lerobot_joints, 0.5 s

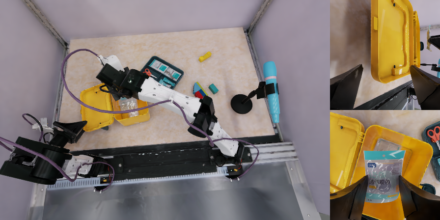R joints 61 134 139 -57 21 26, 314 166 176, 57 34 -75, 48 -88 -4, 59. L joints 71 85 34 -59 73 43, 184 375 95, 87 -40 -29, 9 -46 89, 89. Camera -36 -3 840, 34 -1 -94, -8 -100 -2
{"right_j1.pos": 61.0, "right_j2.pos": 134.4, "right_j3.pos": 138.8, "right_j4.pos": -57.1, "right_j5.pos": 20.5, "right_j6.pos": 25.9, "right_grip.pos": 64, "left_j1.pos": 70.9, "left_j2.pos": 85.3, "left_j3.pos": 34.4, "left_j4.pos": -59.1, "left_j5.pos": 72.8, "left_j6.pos": 43.2, "left_grip.pos": 97}

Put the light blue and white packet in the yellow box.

{"right_j1.pos": 60.7, "right_j2.pos": 135.5, "right_j3.pos": 140.3, "right_j4.pos": -54.0, "right_j5.pos": 23.2, "right_j6.pos": 27.4, "right_grip.pos": 20, "left_j1.pos": 70.9, "left_j2.pos": 85.3, "left_j3.pos": 34.4, "left_j4.pos": -59.1, "left_j5.pos": 72.8, "left_j6.pos": 43.2, "left_grip.pos": 98}
